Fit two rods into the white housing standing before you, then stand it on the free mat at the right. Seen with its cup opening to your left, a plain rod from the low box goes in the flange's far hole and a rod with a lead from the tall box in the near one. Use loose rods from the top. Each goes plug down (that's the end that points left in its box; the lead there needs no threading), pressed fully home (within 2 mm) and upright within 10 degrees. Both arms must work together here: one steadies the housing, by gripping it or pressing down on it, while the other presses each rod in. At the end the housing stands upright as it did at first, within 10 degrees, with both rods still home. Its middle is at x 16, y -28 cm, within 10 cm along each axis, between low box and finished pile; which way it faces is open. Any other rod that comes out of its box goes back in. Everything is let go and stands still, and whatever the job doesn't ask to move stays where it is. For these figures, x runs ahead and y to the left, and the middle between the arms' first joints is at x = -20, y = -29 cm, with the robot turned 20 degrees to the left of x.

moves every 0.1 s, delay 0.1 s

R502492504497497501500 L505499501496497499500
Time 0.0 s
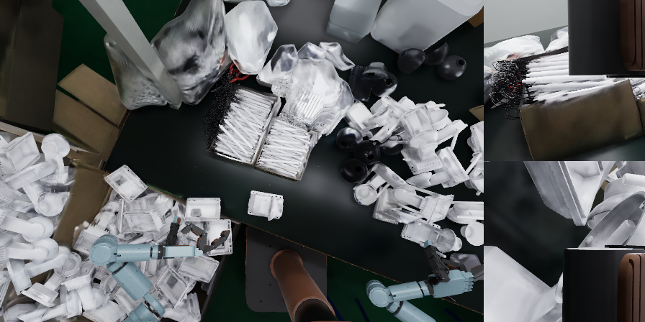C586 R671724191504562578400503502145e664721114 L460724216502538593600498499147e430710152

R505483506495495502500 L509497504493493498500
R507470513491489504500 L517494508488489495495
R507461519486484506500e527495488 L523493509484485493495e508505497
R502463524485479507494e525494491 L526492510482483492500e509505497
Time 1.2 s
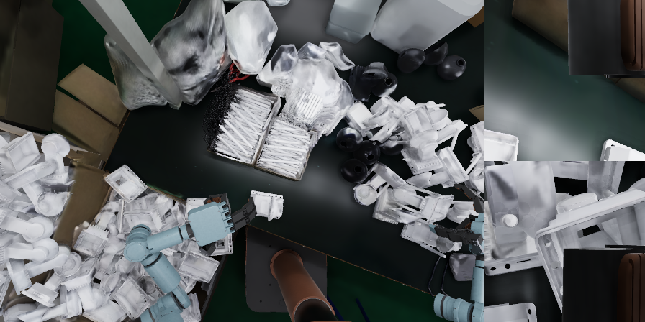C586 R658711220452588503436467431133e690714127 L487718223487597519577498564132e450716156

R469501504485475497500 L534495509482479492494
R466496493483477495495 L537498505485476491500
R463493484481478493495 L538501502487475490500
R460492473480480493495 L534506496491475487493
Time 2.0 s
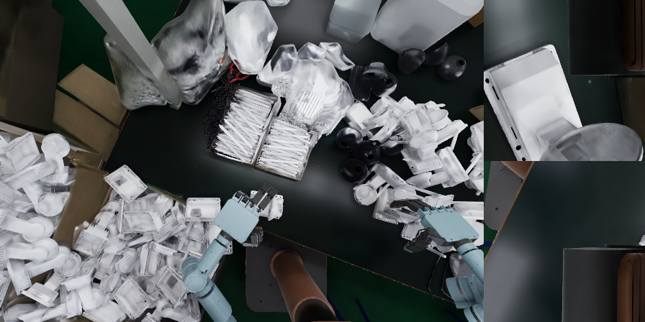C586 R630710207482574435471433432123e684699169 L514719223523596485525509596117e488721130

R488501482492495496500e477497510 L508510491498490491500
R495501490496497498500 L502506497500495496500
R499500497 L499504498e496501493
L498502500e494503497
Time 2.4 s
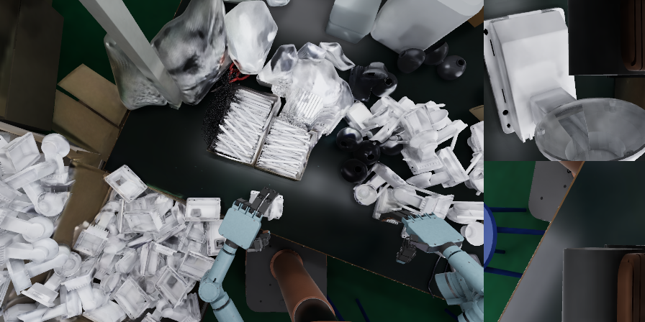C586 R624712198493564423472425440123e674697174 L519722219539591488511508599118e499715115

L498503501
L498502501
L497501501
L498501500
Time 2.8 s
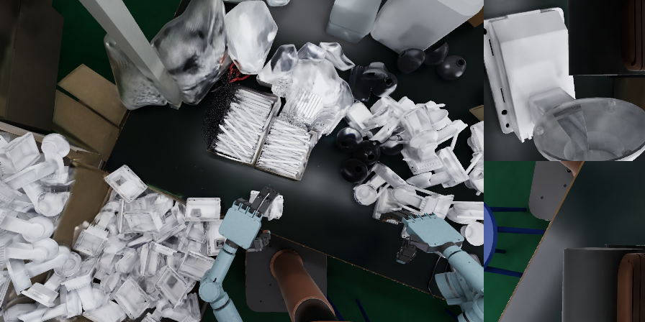C586 R624712198493564423471425441123e674697174 L519722219539591488511508599118e499715115

hold
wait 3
L502507504497499502500
L504514507495499504500
L506521508493499506500
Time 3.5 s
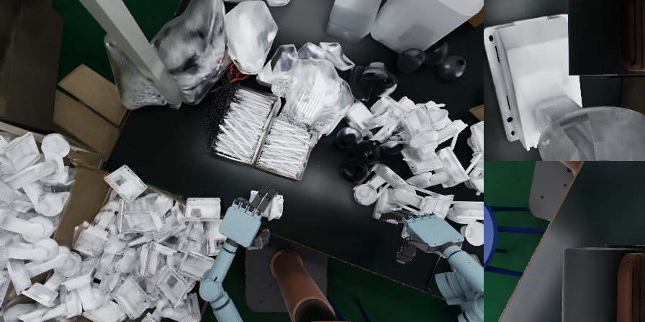C586 R624712198493564423471425441123e674697174 L518724220537592487510510599118e498715115

L507527509490498507500e501500509
L507524503492499506494e496502502
L506521497495500505494
L505517496497500502492
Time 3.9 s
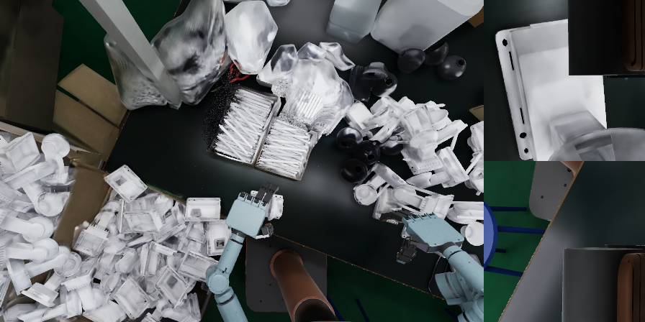C586 R624712198493564423471425441123e674697174 L521734223529593477506522597116e500715118

L505513497499500500495
L503507499500500500487e489504494
L501503500500500500489e488505497
L500501501500500501489
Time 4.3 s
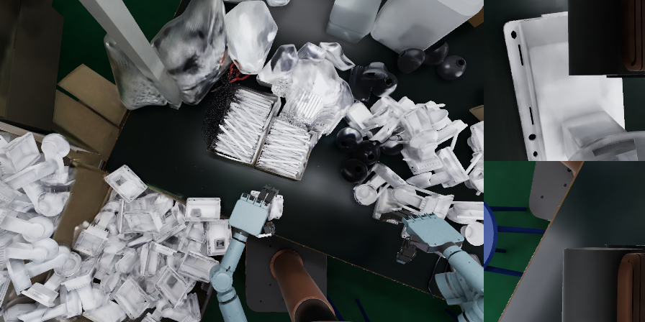C586 R624712198493564423471425441123e674697174 L523740221527593474505525597094e498715116

L500501502500500500490
L500500502500500500488
L500500501500500500493
Le494503499
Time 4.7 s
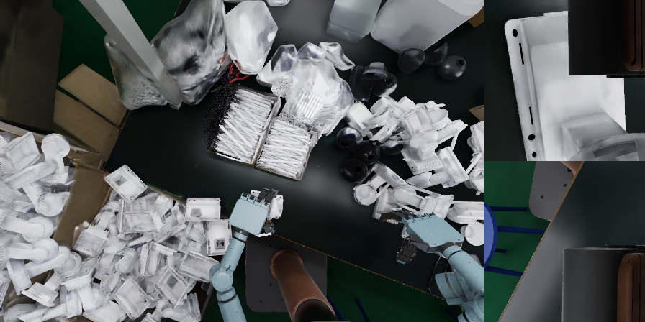C586 R624712198493564423471425441123e674697174 L523740222527593474505525597078e497716116

Le494503499
hold
hold
hold
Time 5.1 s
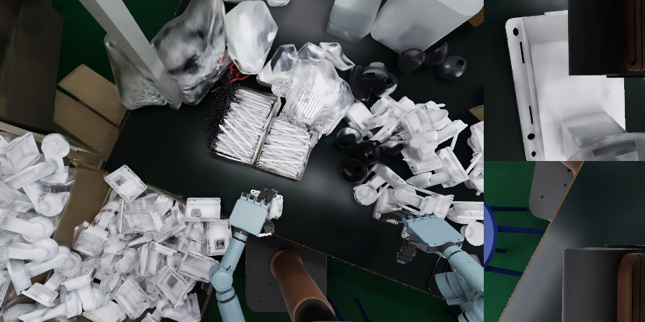C586 R624712198493564423471425441123e674697174 L523740222527593474505525597077e496716116

hold
L503495498500502500500
L506490495500504500500
L516491487500509500500
L526494480500514500500
L535497475501518500500
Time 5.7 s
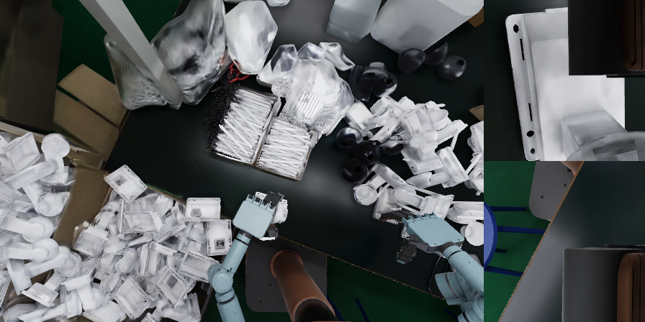C586 R624712198493564423471425441123e674697174 L528737218525592471515526595077e495717117

L540498471501521500500
L542500470500523500500
L543500473500523500500
L544499475500523500500
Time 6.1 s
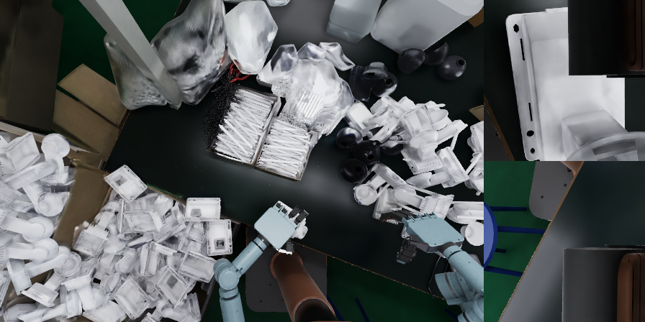C586 R624712198493564423471425441123e674697174 L543736207516593466541525588077e492718118

L545499476500522500500
L546499479500522500500e513495525
L547498480500523500500e515492529
L549497482500523499500
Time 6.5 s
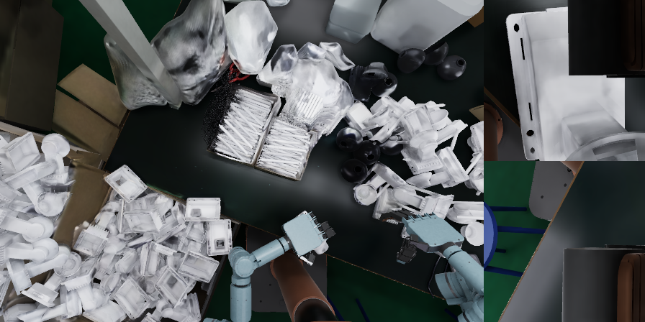C586 R624712198493564423471425441123e674697174 L561737196503593463568525569077e494717127

L549499483500523500500
L548500485500522500500
L547499487500521500500
L538499489500516500500
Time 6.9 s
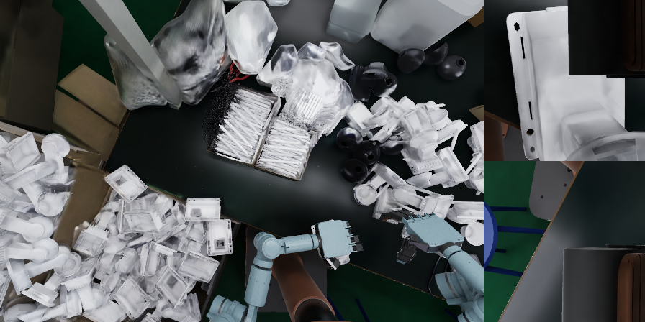C586 R624712198493564423471425441123e674697174 L582737188491593464587525542077e501712142

L529500492500512500500e509480531
L517504495499508500500e501487523
L508506499500504500500
L503507499
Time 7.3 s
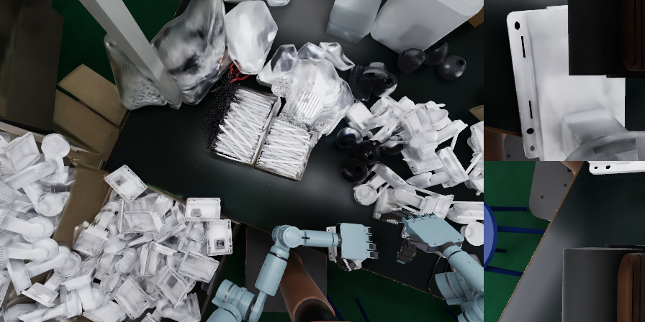C586 R624712198493564423471425441123e674697174 L594738184484593467594525524077e506704155

L501508500
L500506500
hold
Le496501503
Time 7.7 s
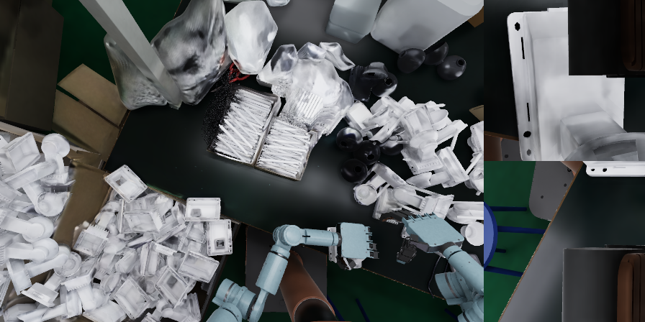C586 R624712198493564423471425441123e674697174 L595741184484593466594524523075e506703156

Le496501504
hold
hold
hold
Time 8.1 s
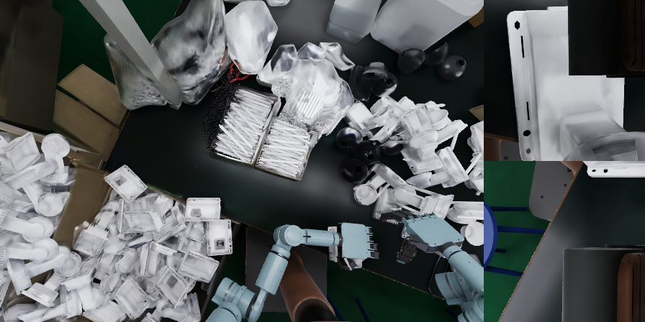C586 R624712198493564423471425441123e674697174 L596740184484593467594524523075e506703156

hold
hold
hold
hold
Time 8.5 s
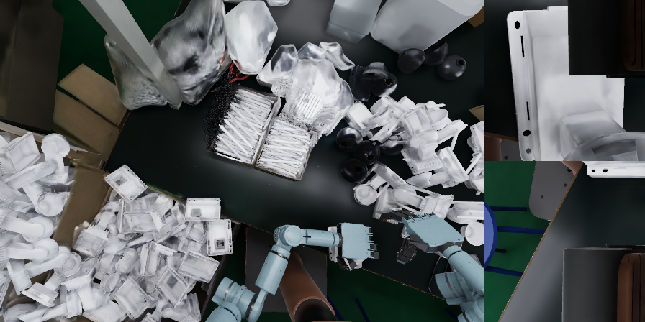C586 R624712198493564423471425441123e674697174 L596740184484593467594524523075e506703156

L499499500500500500516
L499499500500500500516
L498500500500500500525
L498500499500500500520
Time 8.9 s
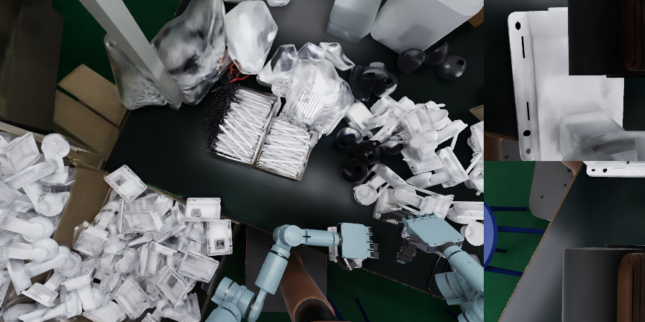C586 R624712198493564423471425441123e674697174 L596740184484593467594525523091e505703157

L499493502500500500510
L501485505e495497509
L502478508e495496512
L500474511
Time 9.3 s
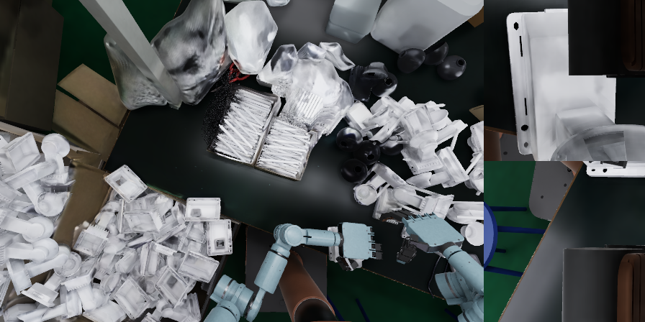C586 R624712198493564423471425441123e674697174 L596736185484593466594525523105e504703158

L488468516504497498500
L476466521507494497500
R492503503e500497502 L462477521509491496500
R484507505500501500500e495498502 L453485521510489495500
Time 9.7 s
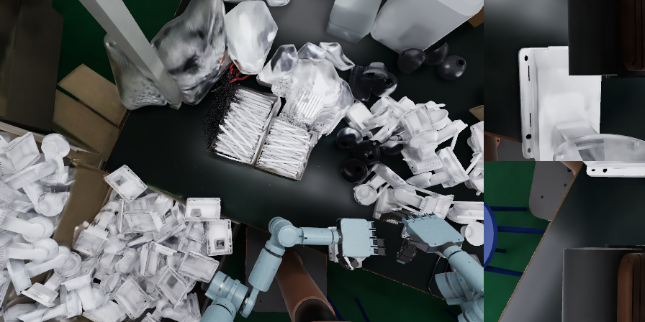C586 R623712198493564423472425440123e673697174 L589722193490595472593519531105e499705160

R472514509500502499500 L450491520510489495500
R460520512500503500500 L450490521510489495500
R453523513500503500500 L450489522509489495496
R451524514500503499500 L451488523510489496500
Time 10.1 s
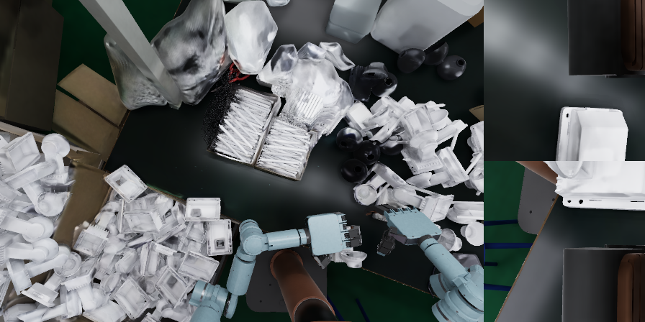C586 R610718203490564424470425441124e667697175 L568717203501599485588506548105e486714154

R454522513 L452488524510490496500
R457521512499502500500 L453488525510490496500
R469515509 L453489525510490496500
R480510505 L453488525511490495500
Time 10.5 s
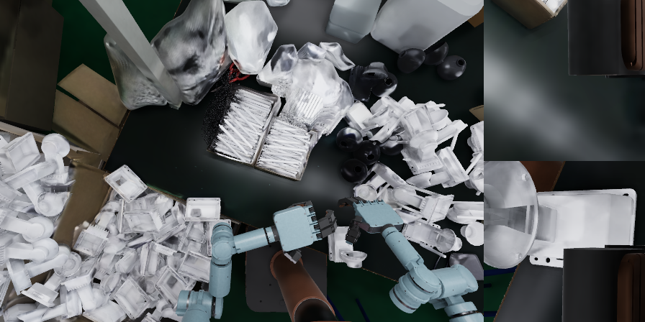C586 R593727208487563424467425443124e655696176 L551712212509600499580493559104e476718151

R490504503e489502496 L452488524511490495500
R497501501e494503496 L453489523510490496500
L453489523510489496495
L452488523510489495495
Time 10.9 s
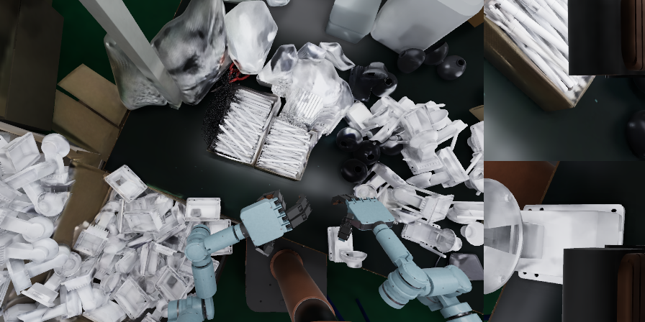C586 R588729210488564424467425442124e651696175 L528706225515597520568475569102e468720148

L453487523509490495500
L453487524509490495500
L458487521509491495500
L463487519507492496500
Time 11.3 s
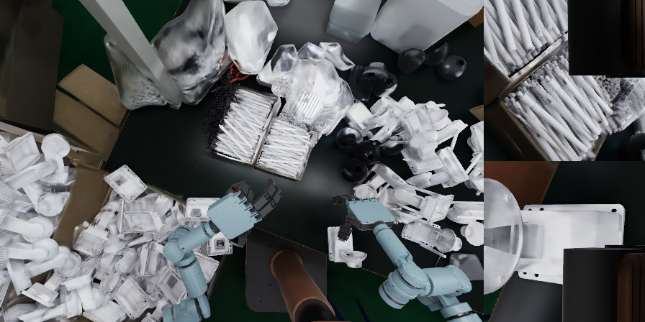C586 R588729210488564424467425442124e651696175 L508700236518591538554459574097e464721148

L474490514505495498500
L483492509503497498500
L492496503
hold
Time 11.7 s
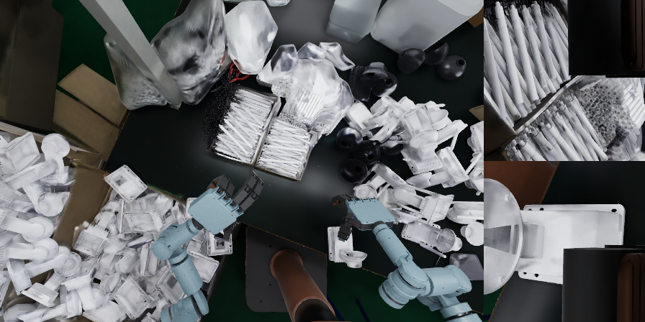C586 R588729210488564424467425442124e651696175 L498697241519588544547453575097e463720150

hold
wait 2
R503500495498503498500 L498506505500499504500
R505501491495505495500 L495513511500499507500
R507501485490507492500 L489523520499498513500
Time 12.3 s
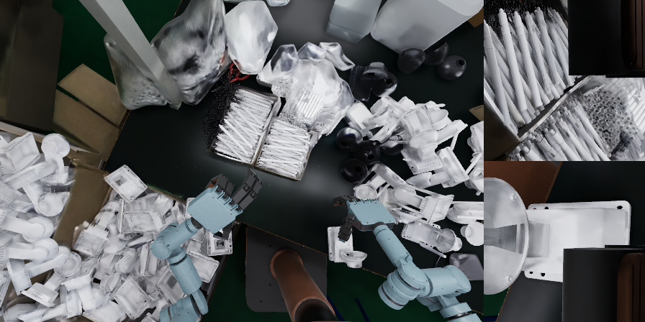C586 R588730208487562423463424446124e649696175 L497698243515588545547454575097e461720151

R510501480486510489500 L484530528499496517500
R511501477484512487500 L482534532499496519500
R512501475484513486500 L481537534498496521500
R512501474484512487500 L481537535498496522500
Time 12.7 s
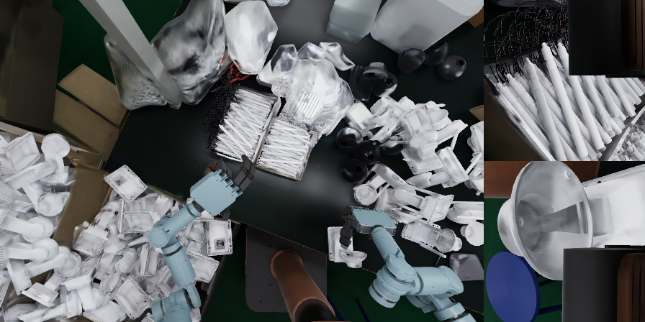C586 R593731199483546413443423470124e641692176 L491712255489589544554468578097e457716158

R512502474483512487500 L481537535498496521500
R508503477486511488500 L483535531498496518500
R504504480488509491500 L486533527499497516500
R500505480490507493495 L494530517499498509500
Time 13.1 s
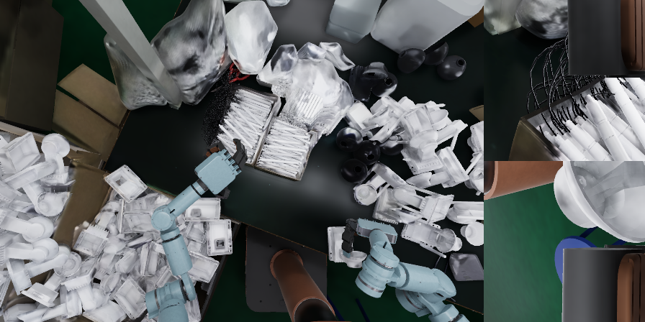C586 R598732189474530408427432499123e634689175 L483729270460582541556486582097e454711166

R497506480492506493495 L500527508
R498507483495503496494e499499499 L503520503
R500507486498501499495e506503501 L503514502
R503505493500500499486 L505507505
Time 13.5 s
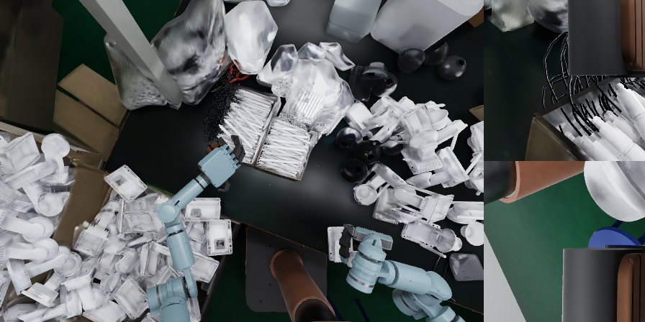C586 R597734181469522408423437511114e631689174 L482738274455580540555490583096e456710169

R502502498500499500488 L508505508
R501501500500500500487 L509502509
R501500500500500500490e505495507 L509501509
R500500500500500500486e506494508 L504495505501500500496
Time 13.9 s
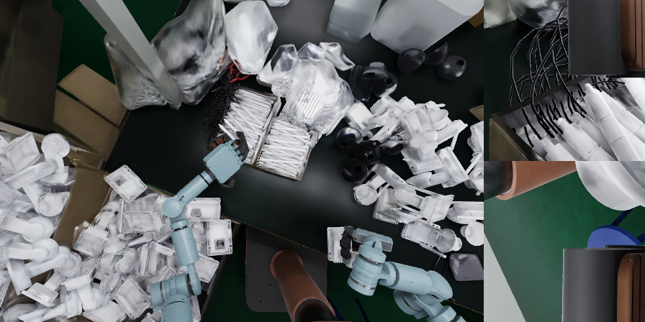C586 R597736180469522407423437511089e632690174 L487738277457581540555488582088e459708171

R501500502501500500489 L500489500502500499500
L501493501505500496479
L504498503509500493478
L507503504508500492474
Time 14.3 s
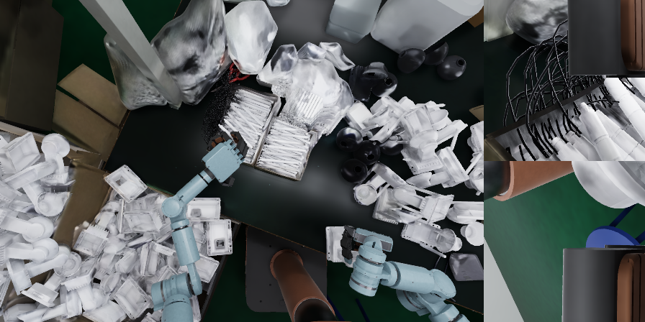C586 R597736180469523408423438511077e633689175 L486736279458579545555482582066e460708172

Re505493508 L509504505506500492479
Re505492508 L509503507503500494479
R502500501 L509503508501500497486
L505501505
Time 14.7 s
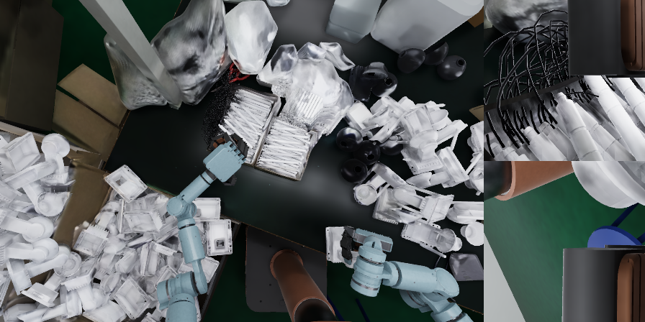C586 R597736180469523408423437511078e635687177 L489739281465579551553471580027e464708173

L502500501
hold
hold
hold
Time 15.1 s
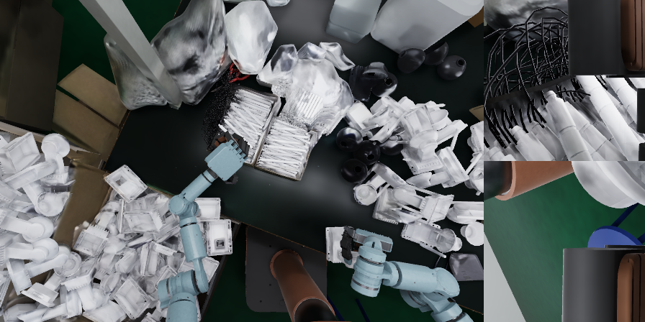C586 R597736180469522408423437511078e635687177 L490739281466579551553471580023e465707174

hold
hold
hold
R500495500500503500500 L503504499
R501490499500506500500 L505509499
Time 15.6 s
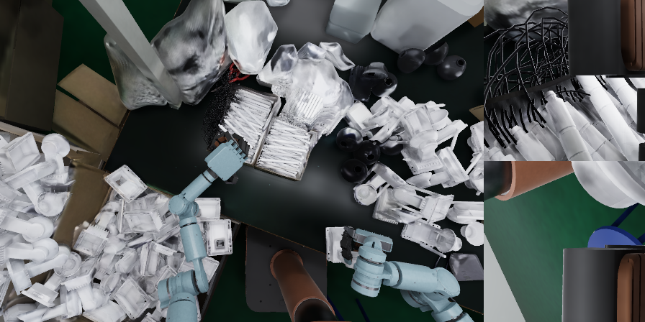C586 R597735180468523408423438512077e635687177 L490739281466579552553470580023e465707174

R501492498500511500500 L504509499
R501495498499516500500 L502508500
R501498498499520500500e513505503 L501507501
R500499499500523500500e515506502 L501507500
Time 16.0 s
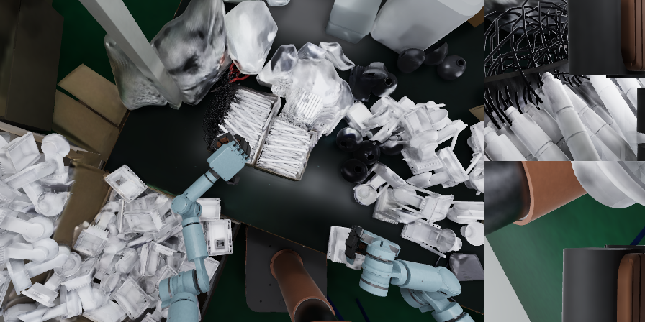C586 R598733180450523417426438527077e637688177 L492742281467579552552469579022e466706175

R500499501500523500500 L500505500500499499496
R497499502499524501500 L501504500
R493500505499524501500 L501502500500500500492
R491500508499523500500 L500502500500500500493
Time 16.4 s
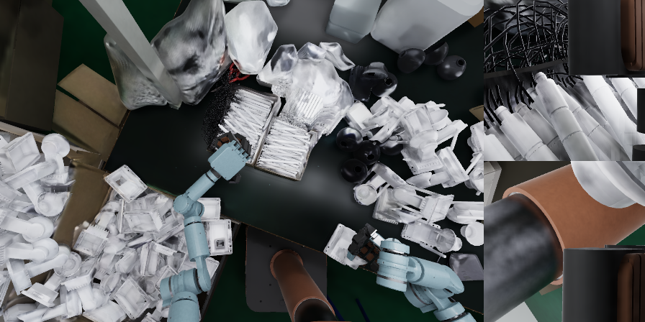C586 R596732181423523441441438552077e642692177 L493742282467578553551467579017e467705175

R488500510500523500500 L500502500499500500494
R486500512500524500500 L501501500499500500495
R483500513499523501500e503497504
R481501514499522501500e504494506 L500502499
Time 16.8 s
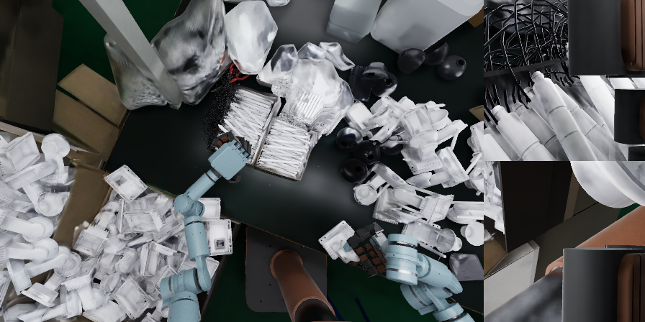C586 R591732186407523472464438570077e642693176 L493742282467578553551468579004e467705176

R486502515500518500500 L500498499
R488502511500514500500 L500494499
R492503507500510500500 L500487500
R495505503500506500500e508496505 L500482500
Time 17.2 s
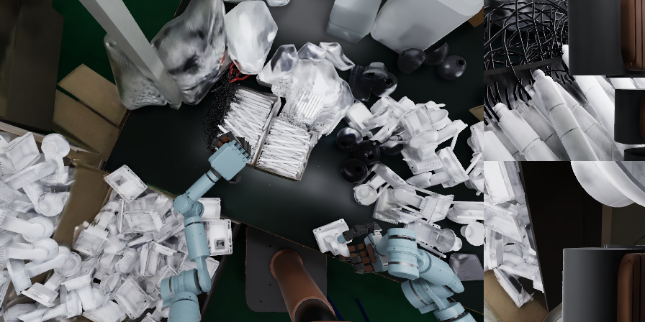C586 R585734191403523497483438577077e643692177 L493741282468579552551469580004e467706175

R497507501e510495507 L499483500
R502508502 L499486500
R501504501 L500493500
hold
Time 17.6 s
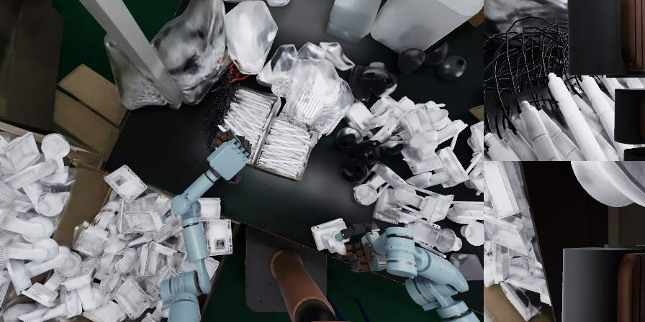C586 R584736192403523501486438577077e645691178 L493735282468579552551469580004e466707173

hold
hold
hold
L496503498500500501514
L492507495500500501514
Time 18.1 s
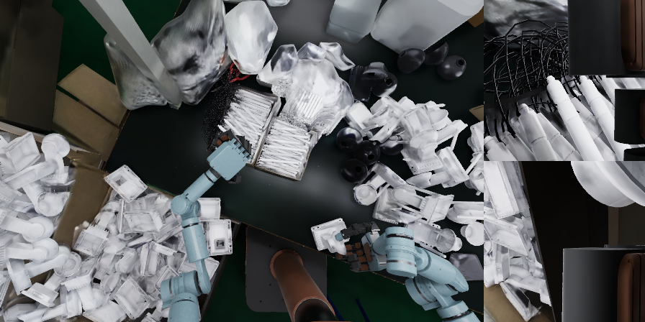C586 R584736192403523501486438577077e645691178 L493734282467579552552469580006e466707173

L495512497500500500515
L499515500500500500509
L501514501499500500505
L501512501
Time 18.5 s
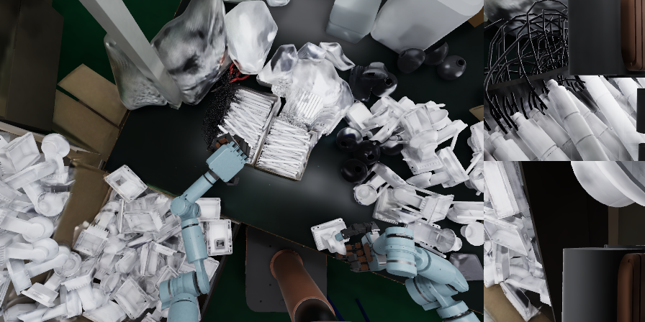C586 R584736192403523501486438577077e645691178 L491741280466579551552471580023e466707173

L501509501
L500508501
L500506500
L500505500
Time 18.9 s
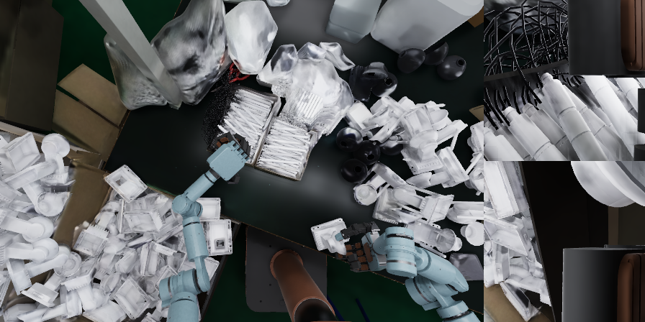C586 R584736192403523501486438577077e645691178 L492742282467578553552469579022e466706175

L497505500
hold
L500502499
L500502499
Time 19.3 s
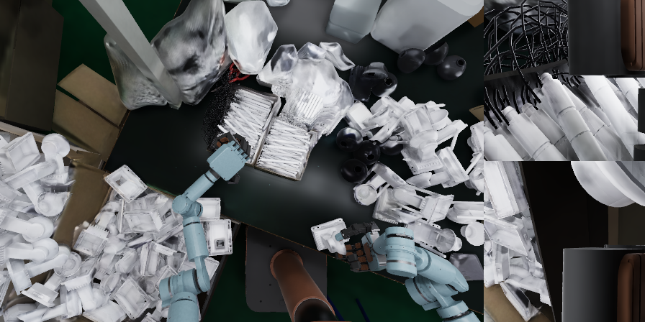C586 R584736192403523501486438577077e645691178 L492742282467578553552468579022e466706175

L500502499
L500502500
L499502500
L499502499
